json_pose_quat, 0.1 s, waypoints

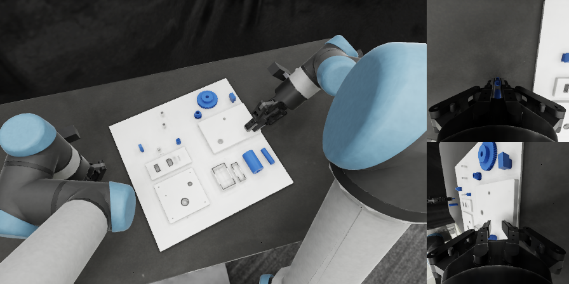R 509 -231 44, -14 73 -67, 13 -66 -74, 26. L 463 223 47, 1 0 -100, 18 -98 0, 11. Camera 161 -8 774, 41 -13 -90, -28 -96 0
{"right": {"position": [0.509, -0.231, 0.044], "rotation": [0.406, -0.909, -0.087, 0.037], "gripper": 0.026}, "left": {"position": [0.463, 0.223, 0.047], "rotation": [0.001, -0.996, -0.092, -0.003], "gripper": 0.011}}

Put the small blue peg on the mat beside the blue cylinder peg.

{"right": {"position": [0.510, -0.230, 0.044], "rotation": [0.406, -0.909, -0.087, 0.036]}, "left": {"position": [0.463, 0.224, 0.040], "rotation": [-0.001, -0.996, -0.094, -0.003], "gripper": 0.000}}
